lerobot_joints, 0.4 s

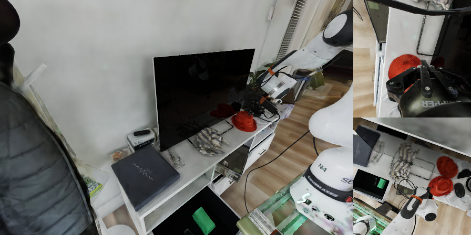R joints -54 28 22 -123 42 161 -7, 535 -314 694, 42 16 -89, 82 35 45, 0. Camera -28 632 1222, 75 -41 -52, -47 -88 2
{"j1.pos": -54.1, "j2.pos": 28.4, "j3.pos": 21.6, "j4.pos": -122.8, "j5.pos": 41.5, "j6.pos": 161.3, "j7.pos": -6.7, "grip.pos": 0}

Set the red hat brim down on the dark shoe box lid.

{"j1.pos": -50.1, "j2.pos": 37.8, "j3.pos": 15.7, "j4.pos": -108.4, "j5.pos": 39.7, "j6.pos": 161.1, "j7.pos": 5.2, "grip.pos": 1}
